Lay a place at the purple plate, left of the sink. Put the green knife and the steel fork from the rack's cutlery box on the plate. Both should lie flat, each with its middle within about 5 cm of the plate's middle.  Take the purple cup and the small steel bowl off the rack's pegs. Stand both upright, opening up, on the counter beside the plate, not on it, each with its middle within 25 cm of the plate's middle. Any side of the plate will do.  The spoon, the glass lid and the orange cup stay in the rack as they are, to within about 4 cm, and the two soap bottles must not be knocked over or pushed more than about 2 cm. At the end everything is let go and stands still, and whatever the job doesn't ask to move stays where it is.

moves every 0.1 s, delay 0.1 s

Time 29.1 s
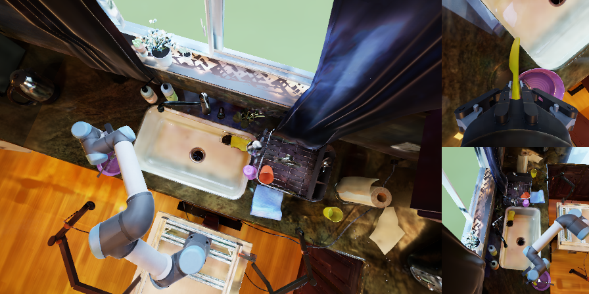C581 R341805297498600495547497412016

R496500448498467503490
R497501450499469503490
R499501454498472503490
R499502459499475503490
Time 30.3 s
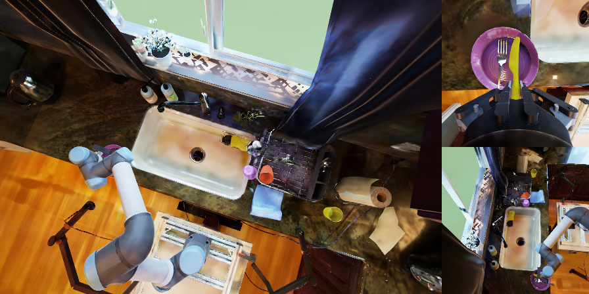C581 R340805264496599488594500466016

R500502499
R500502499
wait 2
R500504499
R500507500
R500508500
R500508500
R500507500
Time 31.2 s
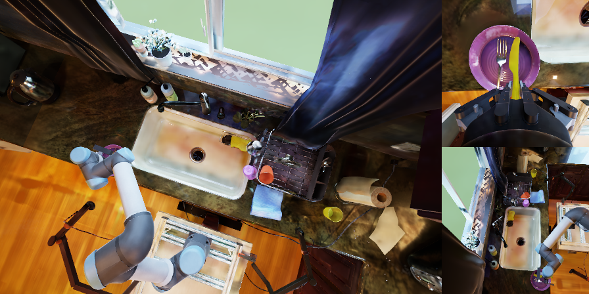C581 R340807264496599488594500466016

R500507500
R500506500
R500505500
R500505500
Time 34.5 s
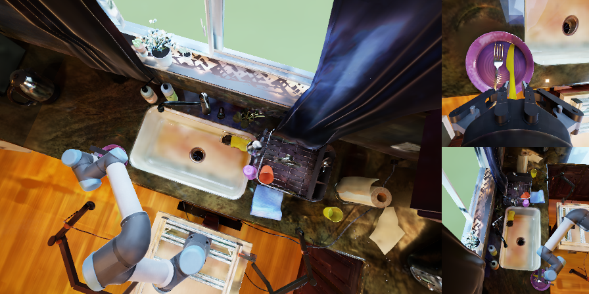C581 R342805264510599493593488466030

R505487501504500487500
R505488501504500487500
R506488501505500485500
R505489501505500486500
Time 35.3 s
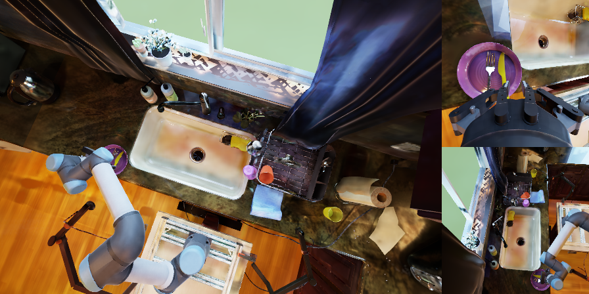C581 R345799265535594501587468464030

R500498500
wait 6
R503500502500499499500
R513502507500498497500
R528505514499496494500
R544508522499495491500
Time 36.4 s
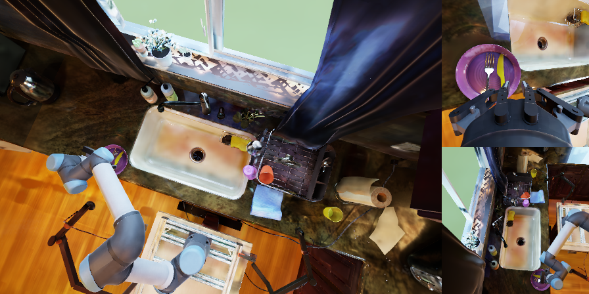C581 R348799266537593502587466466030

R559509529498493488500
R573510533497491486500
R586509534495489483500
R596508533493488481500
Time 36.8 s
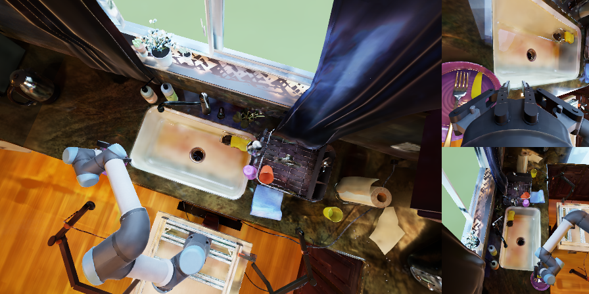C581 R370802276551586503584452475030

R606505531491488478500
R613503527488488477500
R618499521484487475500
R620496514480487475500
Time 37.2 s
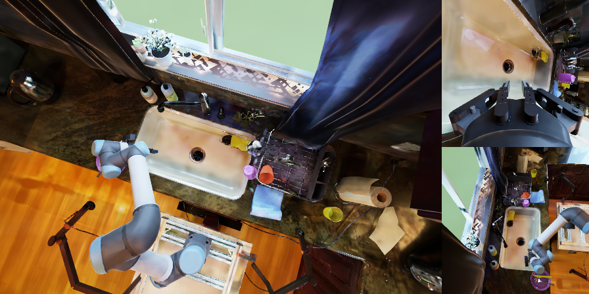C581 R408804287572569503570428495030

R621492507477488474500
R619488499474490474500
R615485492471491474500
R609483486468492475500
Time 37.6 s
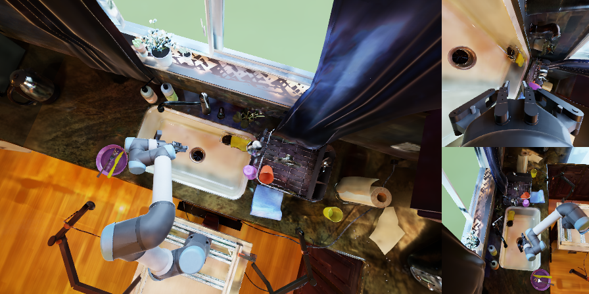C581 R446801290589546500545414524030

R601482481466493477500
R593480477464495478500
R584480474463497479500
R575480472463499480500
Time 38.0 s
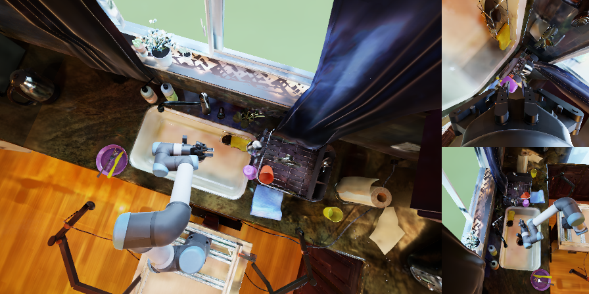C581 R484794283599516496515423562030

R566482472463500482500
R557483472465501484500
R548485472466502485500
R540487474469502487500
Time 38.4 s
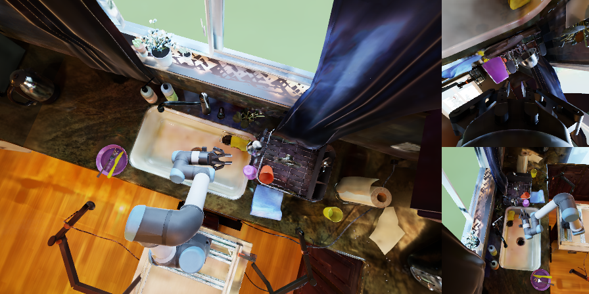C581 R511787272599487496499463593030

R533489476471503488500
R527491479475503490500
R521493482478503492500
R516495486482502494500
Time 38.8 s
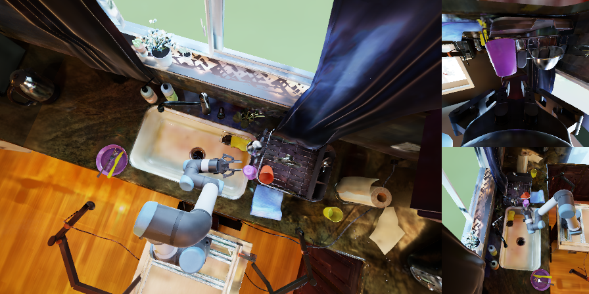C581 R522782264596472500499498600030

R511497490487502496500
R507499493492501497500
R503500496497501499500
R502501498
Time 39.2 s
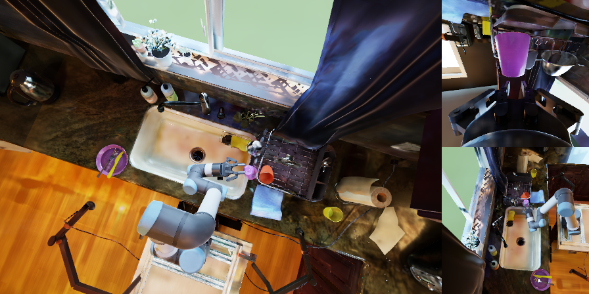C581 R526781261595467503501513599030

hold
hold
hold
R502502500500500500540
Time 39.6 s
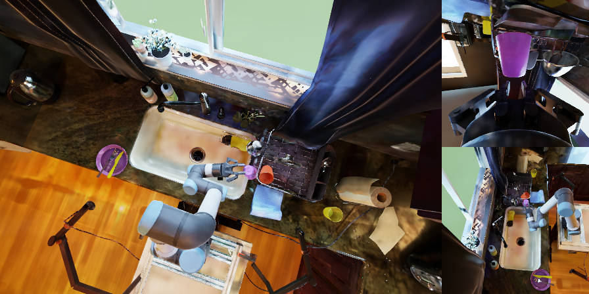C581 R526781261594467503501513599030

R502503499500500500540
R506507499500500500540
R508510498500500500540
R511513497500500500528
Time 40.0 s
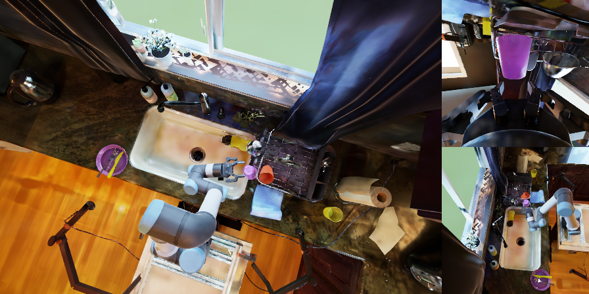C581 R527782260594467503501513599064

R511514497500500500515
R508511497
R507510498
R507509498
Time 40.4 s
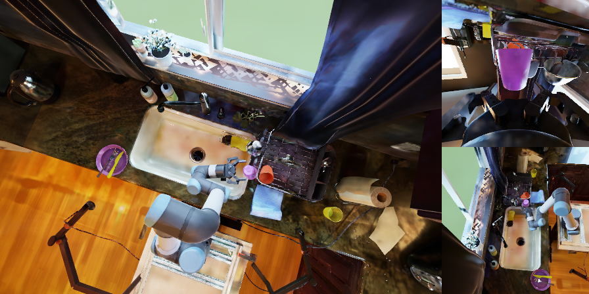C581 R530787259594467503501513599085

R508511498
R508509498
R507508498
R506507498
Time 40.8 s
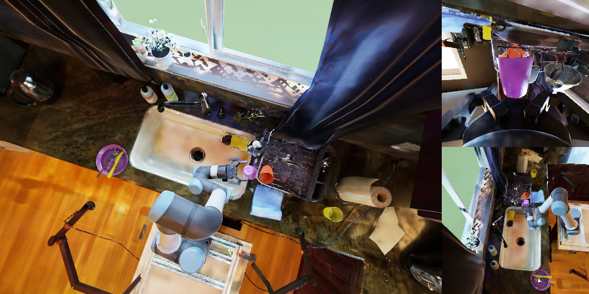C581 R533790259594467503501513599085

R505508498
R505506499
R504506499
R504505499
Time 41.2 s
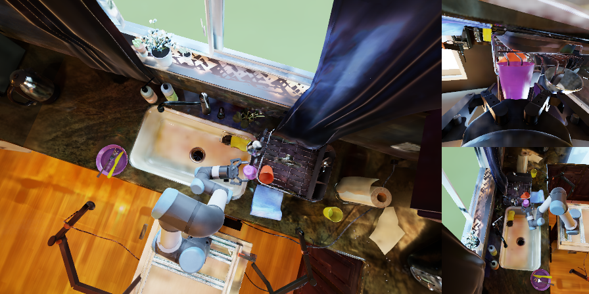C581 R535792258594467503501513599085

R503506499
R503505499
R503505500
R503504500
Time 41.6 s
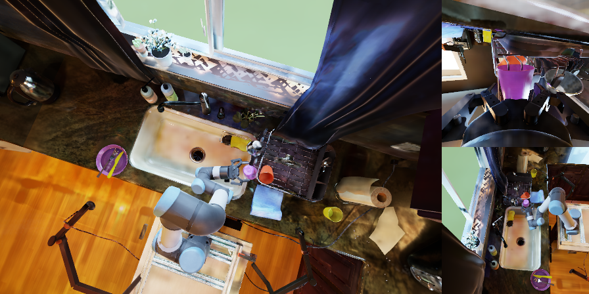C581 R536793258594467503501513599085

R503504500
R502504499
R502504499
R502503500
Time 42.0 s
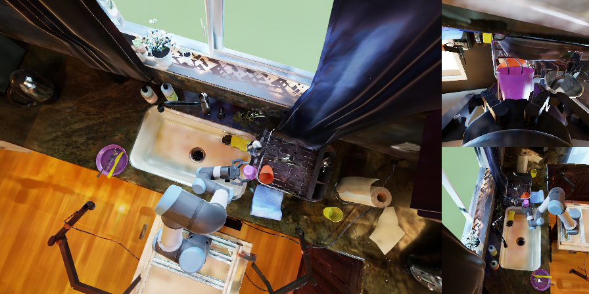C581 R536795258594467503501513599085

R502503500
R502503500
R502503499
R502503499
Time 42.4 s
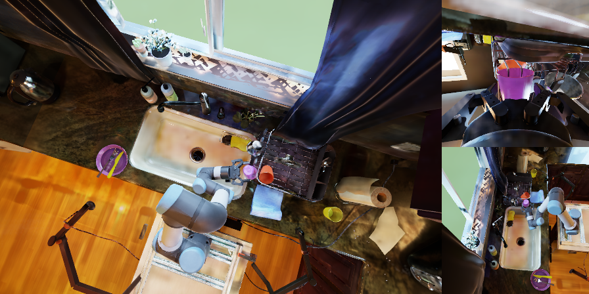C581 R537795258594467503501513599085

R502503500
R501504500
R502504500
R502503499
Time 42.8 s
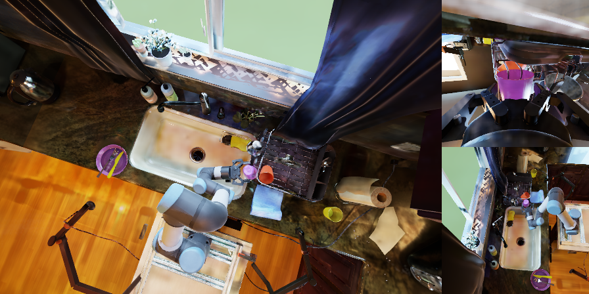C581 R537796258594467503501513599085

R501502499
hold
hold
hold
R500501500500500501460
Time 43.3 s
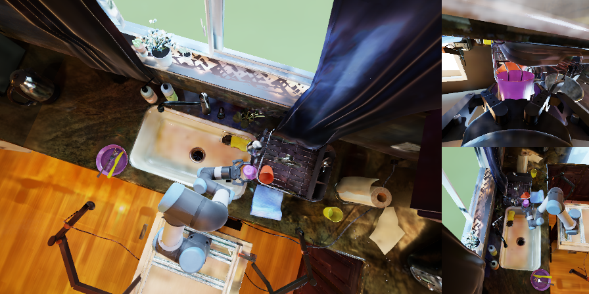C581 R538797257594467503501513599085

R500501500500500501460
R500500500500500500460
R500499500500500500460
R497494501500500500460
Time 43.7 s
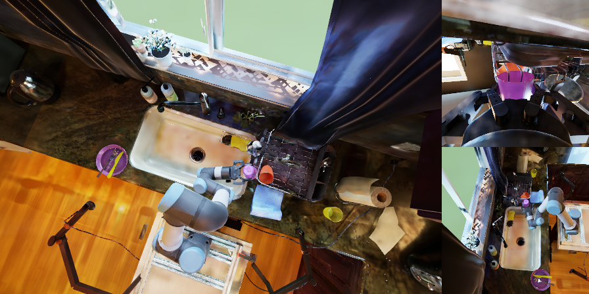C581 R538797257595467503501513599068

R495489502500500500460
R493485504
R494487503
R494487502
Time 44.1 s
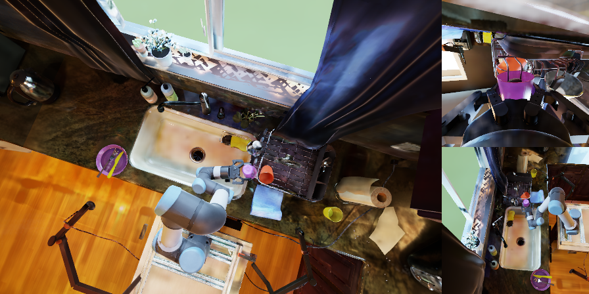C581 R537794258594467503501513599068

R495485502
R495483502
R495483502
R495483502
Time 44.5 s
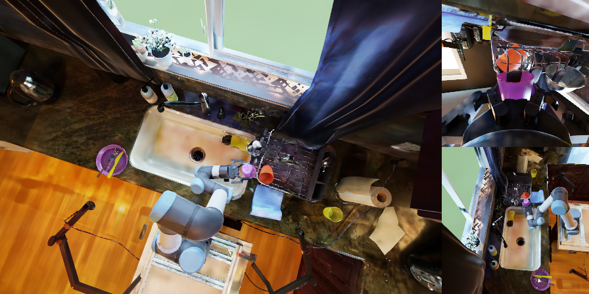C581 R535789259594467503502513599068

R495483503
R495484503
R495484503
R495484502
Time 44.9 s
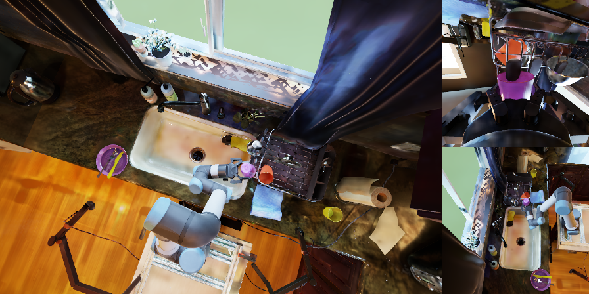C581 R533783259594467503501513599068

R495483502
R495482503
R495482503
R495482503
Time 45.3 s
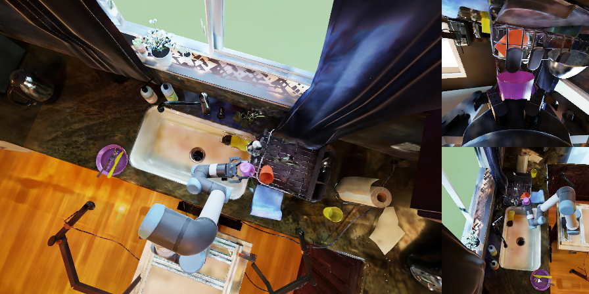C581 R531777260594467503501513599068

R495484503
R497489502
R499495501
R500498501
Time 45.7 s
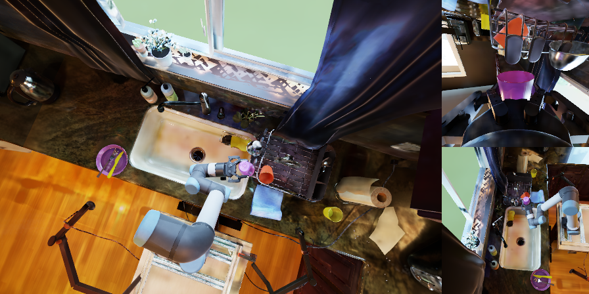C581 R530773261594467503501513599068

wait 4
R496499504498499500490
R485499515492495499490
R468498531484490497490
R449499546475485494490
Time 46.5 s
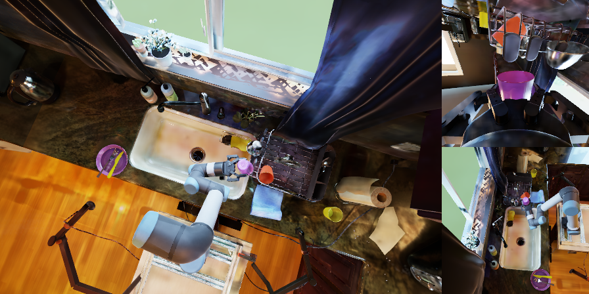C581 R527773264594467508498519598068

R430501556468482490490
R413504561464478486490
R397507561463475481490
R384511555463473478490
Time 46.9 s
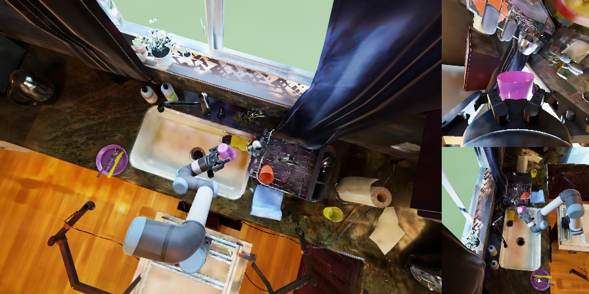C581 R501773284583465544482557580068

R376515544465473474490
R372519532468473473490
R376521519473473472490
R385521508477474474490
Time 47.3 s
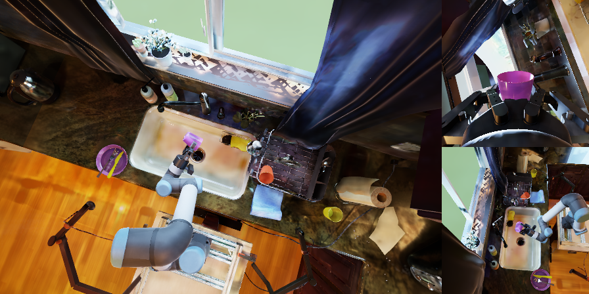C581 R456779299551471581485590541068

R403519499483478477490
R425516495488483482490
R453510495494489489490
R479506498497495495490
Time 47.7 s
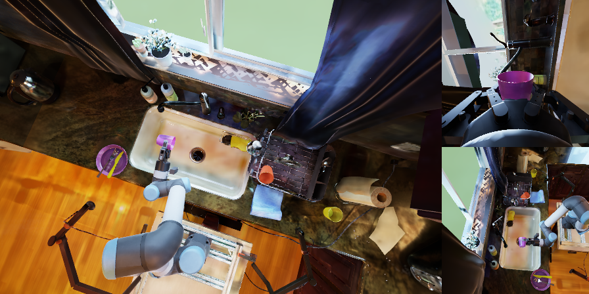C581 R423785299520480596503598520068

R495502499
R500502500
hold
R499502500
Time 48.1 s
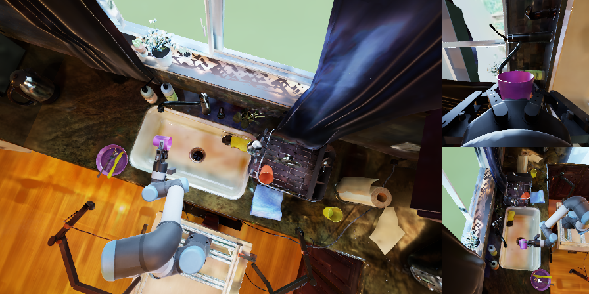C581 R420785299517481597505598519068

R500502500
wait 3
R498501501500499499490
R491501507499498496490
R482502515498495491490
R471503523497493486490
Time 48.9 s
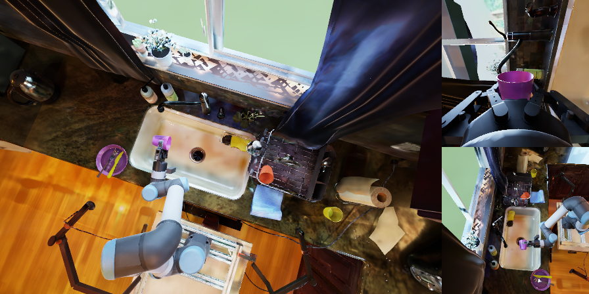C581 R418786301515481597508598518068

R461504528496490482490
R452505533496488479490
R445506535497486476490
R438507535498484473490
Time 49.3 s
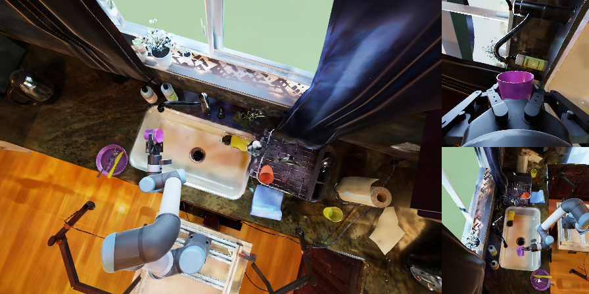C581 R406787309501484599525596515069

R433508533500482470490
R428510531501480469490
R426511527503479469490
R425511522505478470490
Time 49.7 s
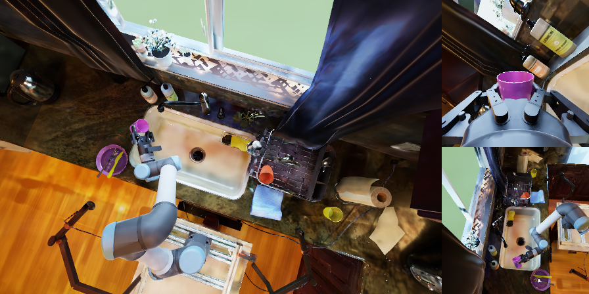C581 R379791323471490595556579525069

R425511516508477470490
R428512510510476472490
R431511505512476473490
R436510500513476476490
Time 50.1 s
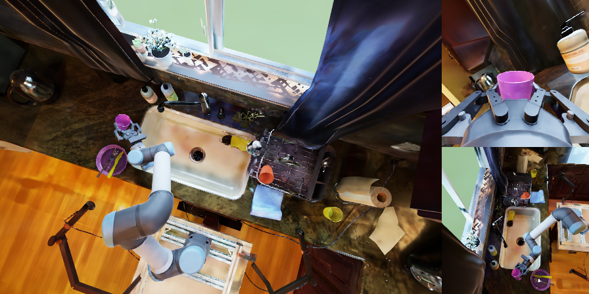C581 R353795329442498582570551551069

R440508495514477479490
R446507491514478482490
R453506489514480484490
R460505488513482487490
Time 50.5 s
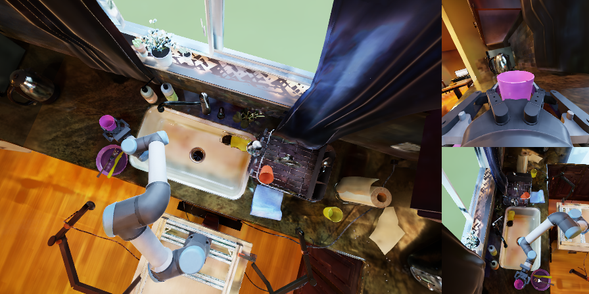C581 R332798327422503562561522576069

R467504488511484490490
R474503489509487493490
R481502491507490495490
R488501494505494497490
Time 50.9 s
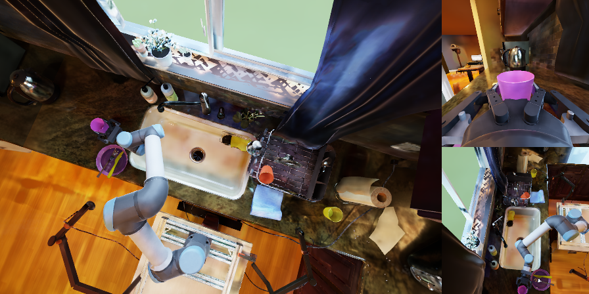C581 R321799324412506548548505587069

R494501497502497499490
R498501499
hold
hold
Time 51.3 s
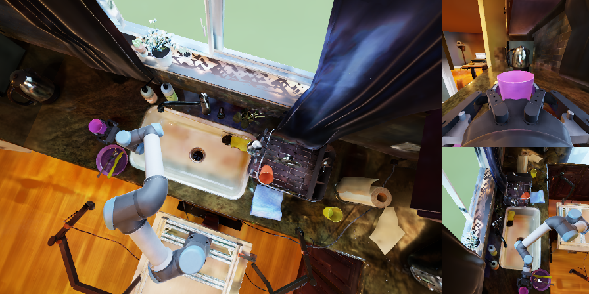C581 R319799322410506544544500590069

hold
R499503499
R499505499
R499507500
R500507500
R500507500
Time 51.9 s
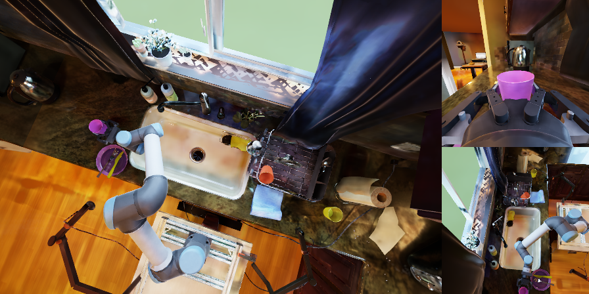C581 R318801322410506543543500590069

R500506499
R500506499
R500505499
R500505500
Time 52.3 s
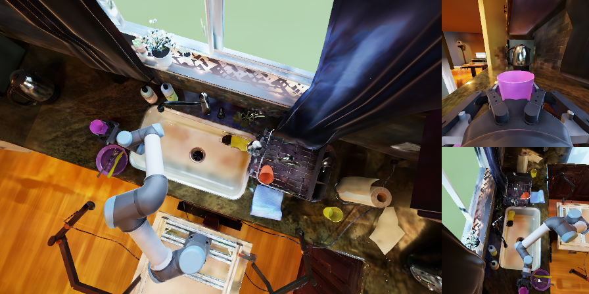C581 R318803322410506543543500590069

R500505500
R500505500
R500504499
R500504499
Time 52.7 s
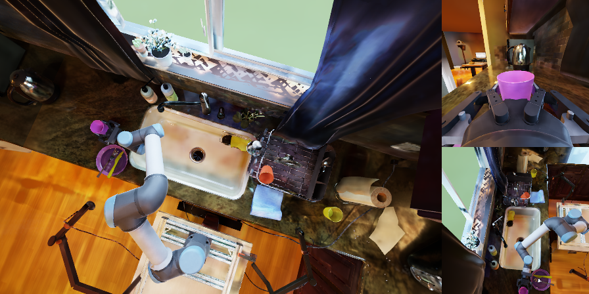C581 R318804322410506543543500590069

R500503499
R500504500
R500504500
R500504500
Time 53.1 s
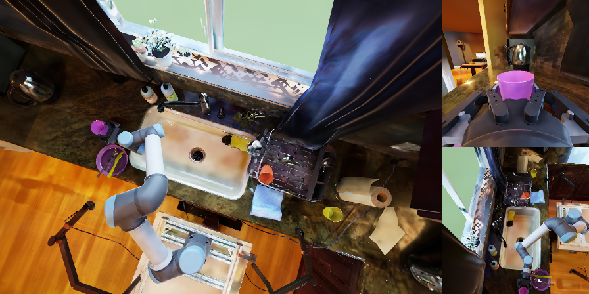C581 R318805322410506543543500590069

R500503500
R500503500
R500503500
R500503499
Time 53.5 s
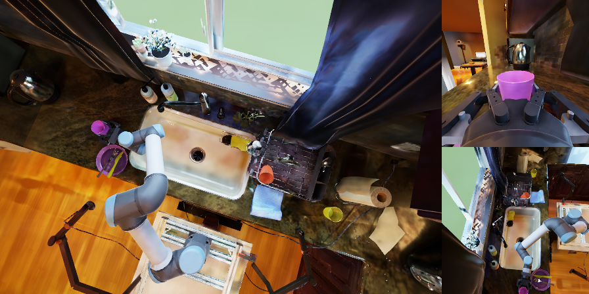C581 R318806322410506543543500590069

R500502499
R501501499
R501501499
R500502499
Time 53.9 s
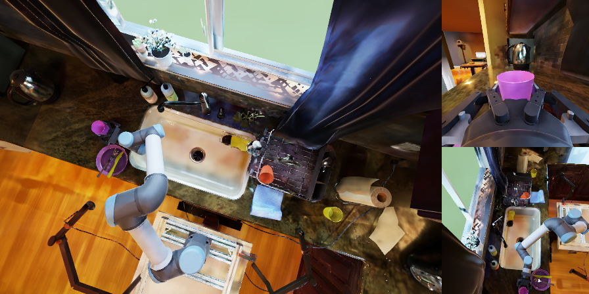C581 R318806322410506543543500590069

R501501499500500499516
R502501499500500499516
R502502499500500500516
R502501500499500500512
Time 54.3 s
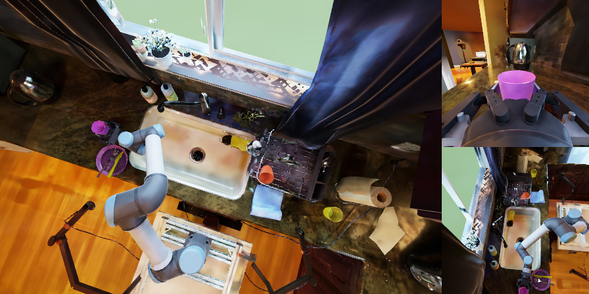C581 R318806322410507543543500590079

R507498498
R511496496
R514494496
R512493497
